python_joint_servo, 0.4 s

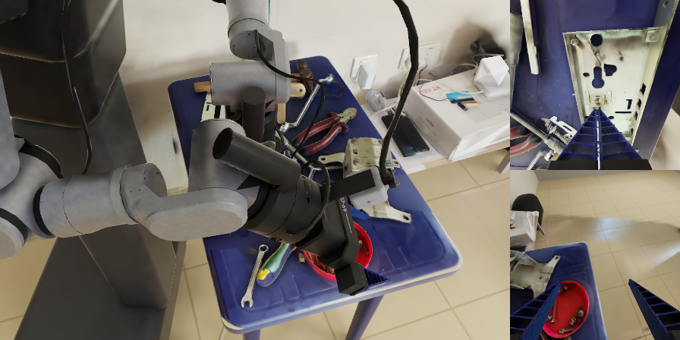R joints 2 -8 1 -120 -12 56 -95, 441 -218 161, 81 12 -58, 15 -99 1, 103. L joints -55 15 -77 -83 47 87 83, 238 18 21, -3 10 -99, -97 -24 0, 4. Camera 283 -532 705, -4 64 -77, 100 6 0
right.servo_j([0.030, -0.147, 0.026, -2.086, -0.211, 0.969, -1.658])
right.gripper.move(0.103)
left.servo_j([-0.964, 0.260, -1.337, -1.456, 0.813, 1.516, 1.452])
left.gripper.move(0.004)

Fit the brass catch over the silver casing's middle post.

left.servo_j([-0.967, 0.245, -1.336, -1.444, 0.813, 1.519, 1.451])
left.gripper.move(0.000)
